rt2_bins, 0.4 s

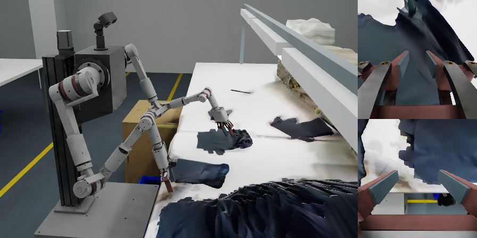R 397 -410 89, 29 -2 -96, 1 -100 3, 78. L 653 309 44, 43 17 -89, 75 -61 24, 36. Camera 563 -1713 872, -10 93 -34, 99 11 0

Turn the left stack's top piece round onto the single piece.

0 128 128 128 128 128 128 0 129 127 129 128 127 128 255
